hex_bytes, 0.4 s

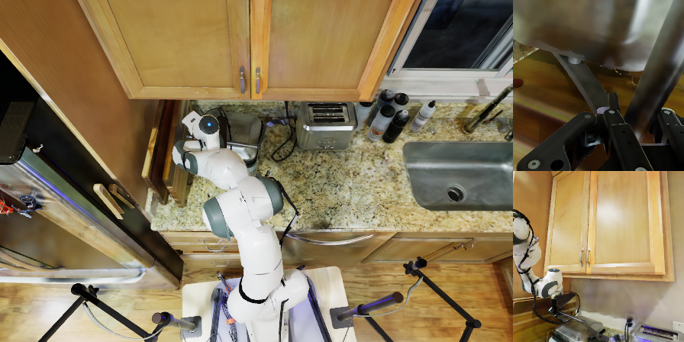R -260 1223 809, -29 87 40, -2 41 -91, 23. Camera 1438, 0 88 47, 100 0 0

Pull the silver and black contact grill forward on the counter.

8238787BB7BE80C797FF6
